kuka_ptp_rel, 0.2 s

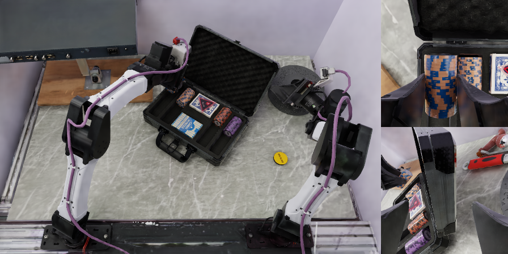R joints -25 108 50 56 -59 39, 447 -341 161, 83 56 -2, 42 -63 -66, 84. L joints -28 129 109 -22 5 5, 519 15 110, 61 -43 -66, -58 -82 0, 40. Camera -180 -10 958, 51 -3 -86, -1 -100 2

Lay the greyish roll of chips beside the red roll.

R: GRIP(85.1)
L: PTP_REL {A1 0.23, A2 1.97, A3 0.62, A4 -0.48, A5 -0.09, A6 0.15}
L: GRIP(26.2)
